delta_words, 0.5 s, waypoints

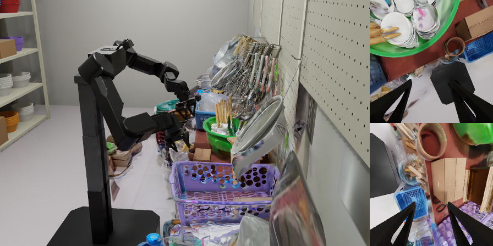R -12 733 1650, 41 91 8, 90 -39 -21, 65. L 25 661 1928, 30 94 -17, -51 1 -86, 79. Camera 853, 0 34 94, 100 0 0

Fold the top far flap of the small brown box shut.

R right 2 up 48 near 39 tipright 1 open 25 L right 0 tipaway 0 close 1
